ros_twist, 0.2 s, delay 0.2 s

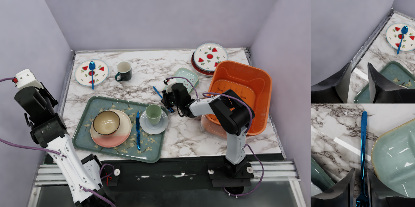R 383 -15 24, 67 52 -53, 54 -83 -13, 20. L 224 464 329, 78 56 -27, 58 -81 0, 28. Camera -167 35 948, 49 0 -87, -1 -100 -1

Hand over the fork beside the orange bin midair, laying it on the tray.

right_twist: {linear: {x: 0.057, y: 0.037, z: 0.111}, angular: {x: 0.16, y: -0.34, z: 0.05}}
right_gripper: {position: 0.019}
left_twist: {linear: {x: 0.000, y: 0.000, z: 0.000}, angular: {x: 0.00, y: 0.00, z: 0.00}}
left_gripper: {position: 0.028}
